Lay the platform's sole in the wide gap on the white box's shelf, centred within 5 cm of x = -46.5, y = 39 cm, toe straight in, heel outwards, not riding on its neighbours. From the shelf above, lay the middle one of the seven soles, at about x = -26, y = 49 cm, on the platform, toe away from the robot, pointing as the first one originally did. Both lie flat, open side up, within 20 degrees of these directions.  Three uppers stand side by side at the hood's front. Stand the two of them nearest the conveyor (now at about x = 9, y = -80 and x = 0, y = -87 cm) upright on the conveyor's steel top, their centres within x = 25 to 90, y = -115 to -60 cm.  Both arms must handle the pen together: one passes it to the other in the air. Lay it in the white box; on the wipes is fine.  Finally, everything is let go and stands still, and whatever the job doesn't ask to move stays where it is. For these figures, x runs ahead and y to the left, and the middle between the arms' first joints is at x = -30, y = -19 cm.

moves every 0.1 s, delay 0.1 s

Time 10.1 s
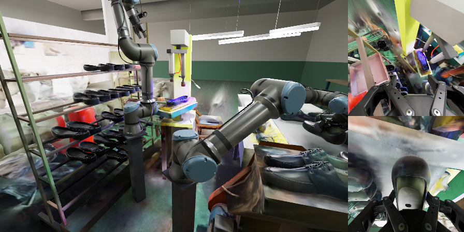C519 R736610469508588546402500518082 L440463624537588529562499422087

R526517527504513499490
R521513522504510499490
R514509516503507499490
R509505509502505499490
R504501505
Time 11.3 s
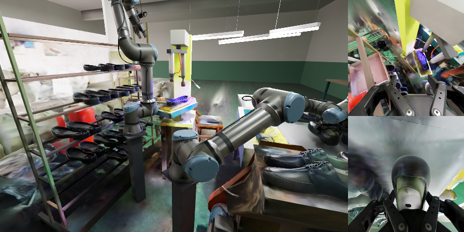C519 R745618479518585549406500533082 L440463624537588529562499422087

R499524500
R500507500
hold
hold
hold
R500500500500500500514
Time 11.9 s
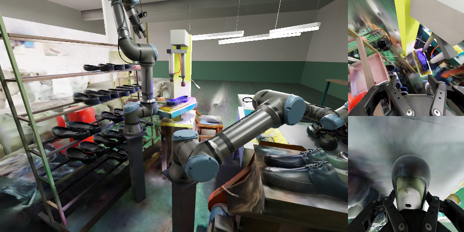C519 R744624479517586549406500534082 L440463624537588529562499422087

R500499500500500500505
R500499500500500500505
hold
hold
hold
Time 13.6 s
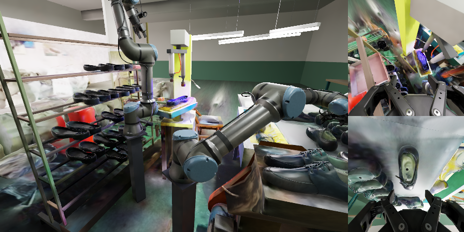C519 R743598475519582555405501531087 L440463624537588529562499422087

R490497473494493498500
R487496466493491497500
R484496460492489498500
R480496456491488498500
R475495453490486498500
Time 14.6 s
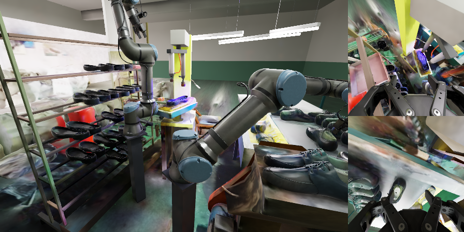C519 R721595435504593536401509487087 L440463624537588529562499422087

R450491443493478502500
R447491444494477502500
R444489446495476503500
R441489448497476503500
R440488451498476504500
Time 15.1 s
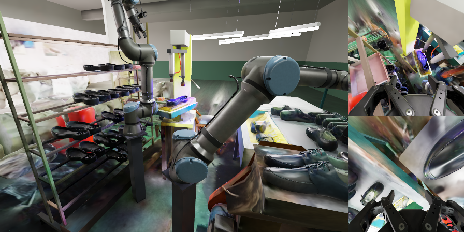C519 R697591410488596526413503452087 L440463624537588529562499422087

R439488454499477505500
R439488457500477505500
R439488461502478505500
R441488465503479505500
R444488469503481505500
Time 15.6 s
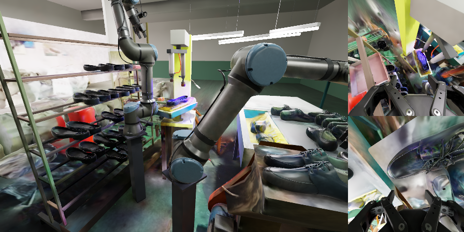C519 R670586391472594520435497424087 L440463624537588529562499422087

R448489473504482505500
R452489476504484505500
R458490480504486504500
R464491484504488504500
R471493488504491503500
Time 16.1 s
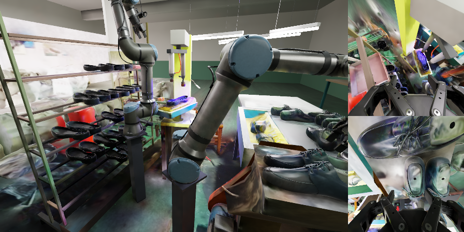C519 R649582380461590517456498410087 L440463624537588529562499422087

R478495491503493502500
R487497494501496501500
R494498497
hold
hold
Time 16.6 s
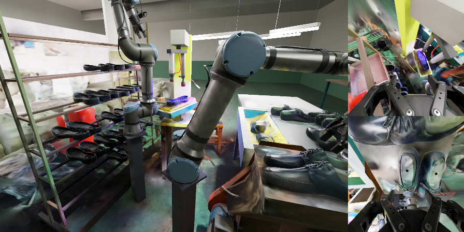C519 R643580378458589517462500407087 L440463624537588529562499422087

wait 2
R500506501500501500500
R500512502
R499512502500502500500
R499512502500501500491
R500513501500501500491
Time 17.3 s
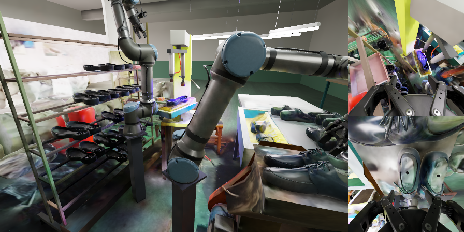C519 R643584378458589518461500408086 L440463624537588529562499422087

R500515501500500500492
R500514501
R499514501
R500513501
R500512501
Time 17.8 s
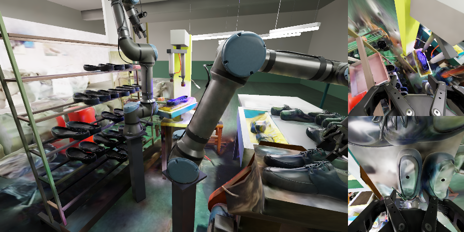C519 R643589378458589518461500408078 L440463624537588529562499422087

R500507501
R500504501
R500501500500500500460
R501501500500500500460
R502501503500500500460
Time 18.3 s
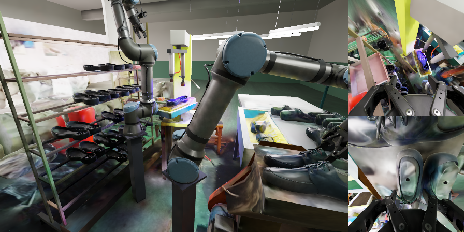C519 R643591378459589518461500408059 L440463624537588529562499422087

R502500506500500500471
R503500506500500500476
R503500507501500500476
R503500506501500500476
R503500507
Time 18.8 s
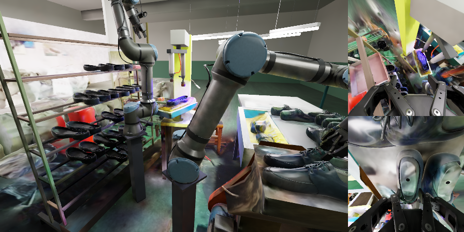C519 R643590380459589518460500408054 L440463624537588529562499422087

R503500506
R502500504
R502501504
R502501504
R502501505
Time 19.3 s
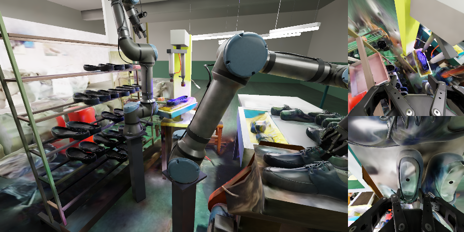C519 R644590382459589518461500408054 L440463624537588529562499422087

R502501504
R502501504
R502500502
R501500502
R501499501500500501534
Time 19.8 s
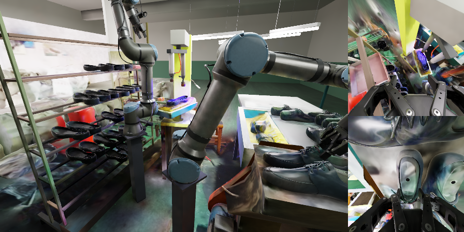C519 R644590383459589518461500408054 L440463624537588529562499422087

R500498501500500501534
R501495501500500500534
R501494501500500500524
R501495501500500500510
R500497501
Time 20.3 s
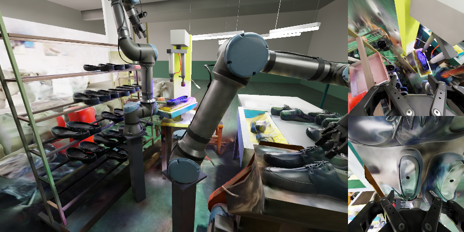C519 R645588383458589518461500408087 L440463624537588529562499422087

hold
hold
R501516500
R502544497
R501555496
R500537497
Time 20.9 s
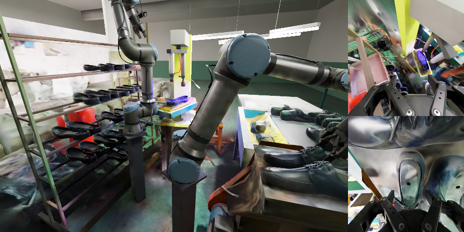C519 R645600382458589518461500408087 L440463624537588529562499422087

R499512499
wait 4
R500503499
R500505499
R500504499500500500460
R500502500500500500460
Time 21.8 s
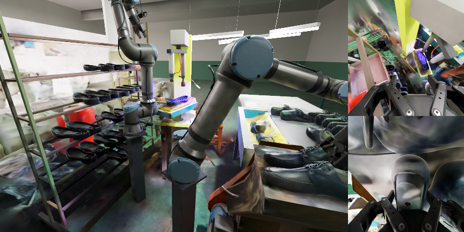C519 R645603382458589518461500408086 L440463624537588529562499422087

R500500500500500500460
R500498500499500500460
R500493500499500500460
R500488500500500500460
R501484500
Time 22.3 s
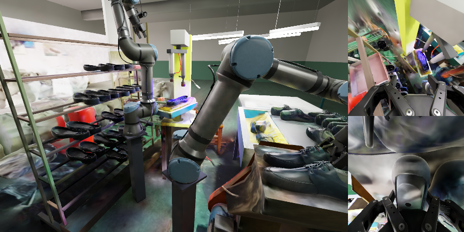C519 R645602382457589518461499408082 L440463624537588529562499422087

R501483500
R501482500
R501482500
R501482500
R501482500
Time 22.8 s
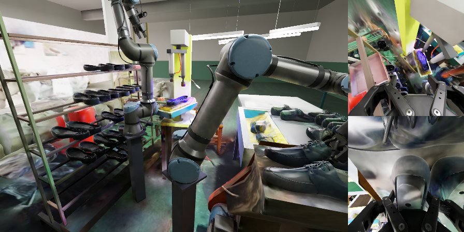C519 R645595382458589518461500408082 L440463624537588529562499422087

R500482500
R501482500
R500482500
R501482500
R500484500
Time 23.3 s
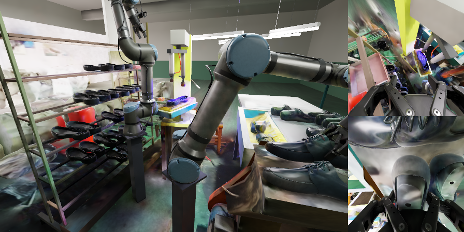C519 R645589382458589518461500408082 L440463624537588529562499422087

R501485500
R501490500
R501494500
R500497500
R500497500
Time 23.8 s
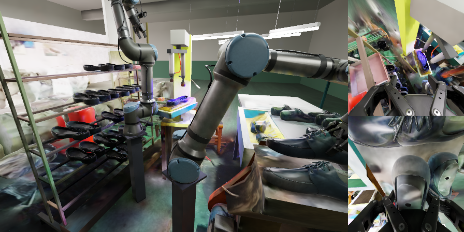C519 R645585382458589518461500408082 L440463624537588529562499422087

R500497500
R500497500
R500498500
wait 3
R502498503500502500490
R505494512501508500490
R510489525502517501490
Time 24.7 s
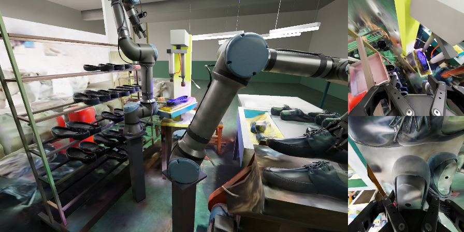C519 R646584383459589520458500409082 L440463624537588529562499422087

R514483537503524502490
R518477544504529503490
R519473547506530505490
R519471546507529507490
R517472541507526507490
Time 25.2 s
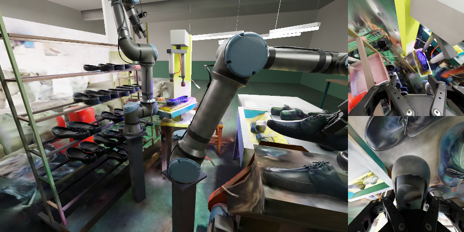C519 R653574402467584543423503436082 L440463624537588529562499422087

R514477532505521507490
R509485521503513505490
R504493510502505502490
R501500503
R501502501
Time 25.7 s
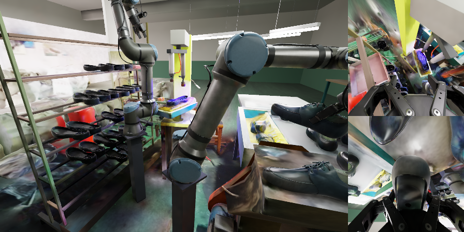C519 R657567411471580553412500452082 L440463624537588529562499422087

hold
hold
R502503501499501501490
R509507505498502501490
R518513510496504501490
R528519517495506500490
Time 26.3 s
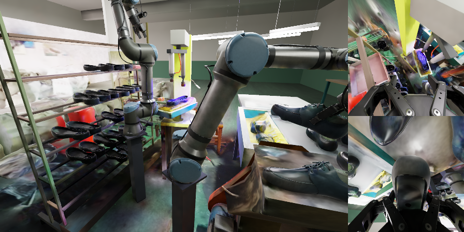C519 R659569412472581552411499454082 L440463624537588529562499422087

R536525523494508500490
R543530529493510500490
R547535535492512500490
R551536542492513499490
R553538549493515498490
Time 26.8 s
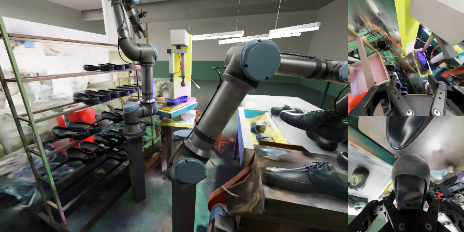C519 R678582426481586546405496470082 L440463624537588529562499422087

R553539554494516498490
R552538558495518498490
R548539562497518498490
R545536566498519497490
R541534567500518497490
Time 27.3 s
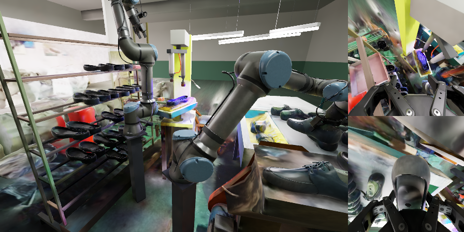C519 R701598453497590544400498497082 L440463624537588529562499422087

R535533567501518498490
R530530564503517498490
R524525562504516498490
R519522556505514499490
R514519549504511499490
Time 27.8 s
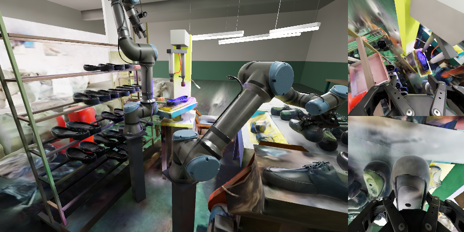C519 R714611481511588547403500523082 L440463624537588529562499422087

R511515541504509499490
R508511531503507499490
R505507519502505500490
R502503508
R501501503
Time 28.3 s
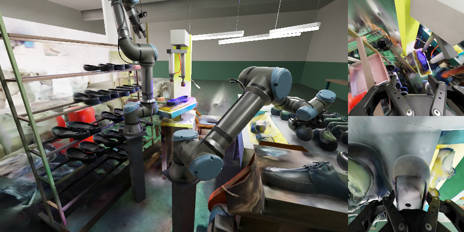C519 R717616494517586549406499533082 L440463624537588529562499422087

hold
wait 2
R501509501
R501526501
R500533500
R499524500
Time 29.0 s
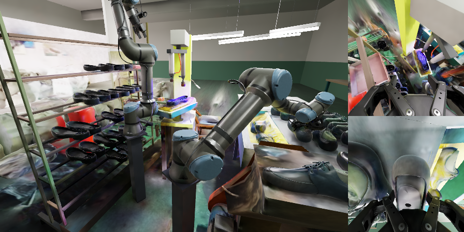C519 R717622494517586549406500533082 L440463624537588529562499422087

R499508500
hold
hold
hold
R499500500500500500514
R499499500500500500505
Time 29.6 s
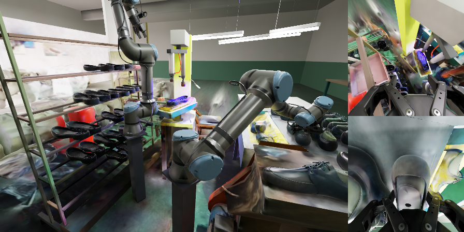C519 R717624494517586549406500533082 L440463624537588529562499422087

R500499500500500500505
hold
hold
hold
hold
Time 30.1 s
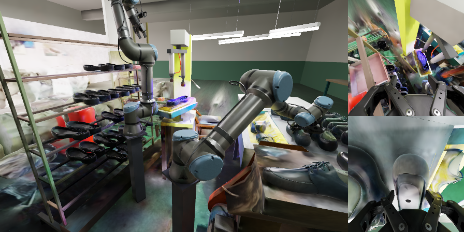C519 R717624494517586549406500533087 L440463624537588529562499422087

R500473498503500499500
R499423494507500497500
R497401491509500497500
R497434492505500498500
R499480497
hold
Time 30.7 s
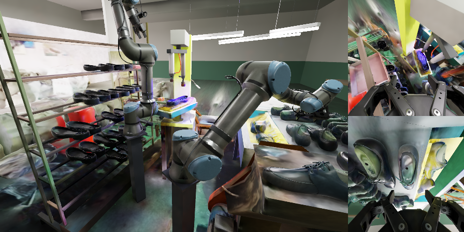C519 R716598492519581555406500533087 L440463624537588529562499422087

hold
hold
hold
R500496500500500500460 L500495500500500500479
R500491500500500500460 L500490500500500500478
R500491500500500500460 L500491500500500500480
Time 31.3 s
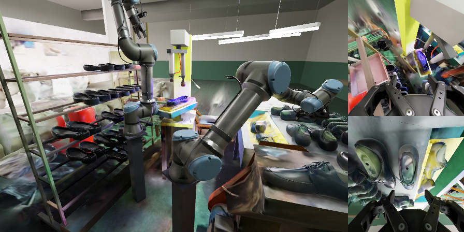C519 R716597492519581555406500533068 L440462624537588529562499422070

R500493500500500500468 L500497500
R500498500500500500484
R500498500500500499491
hold
hold
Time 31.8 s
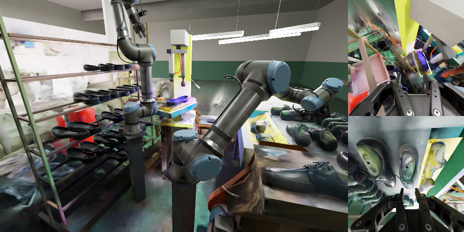C519 R716596492520581555406500533036 L440461624537588529562499422066

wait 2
L495499502500498500500
L481497506500494500500
L459495511500487501500
L437493513501481502500
L418493511501475502500
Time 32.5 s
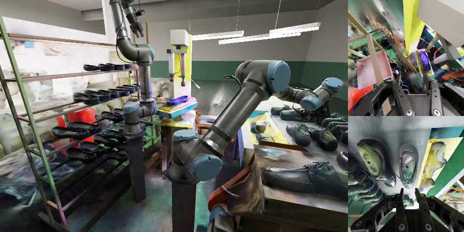C519 R716596492520581555406500533036 L428459627532589534572500431066

L403493504501471502500
L392495494500467502500
L385497481500465502500
L383499467500464502500
L388502454500465503500
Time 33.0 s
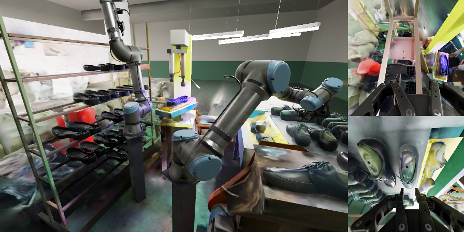C519 R716596492520581555406500533036 L380457622508589545597504475066

L397504443500466503500
L411507437500468502500
L426506436500471502500
L442507442500476502500
L459506453499482501500
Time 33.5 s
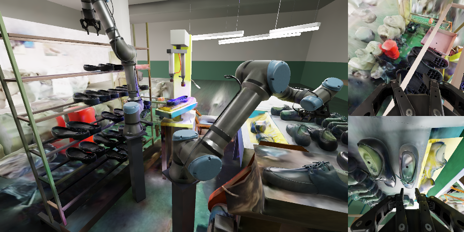C519 R716596492520581555406500533036 L340460595483589543597508523066

L476504469500489501500
L490502486500495500500
L497501496
hold
hold
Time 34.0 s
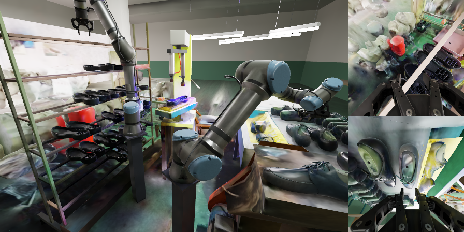C519 R716596492520581555406500533036 L334461587478589541594508533066

hold
R497499504500499500500
R490498516499495498500
R478496535496489496500
R464494555494483493500
R450491570492478491500
R435490581491473489500
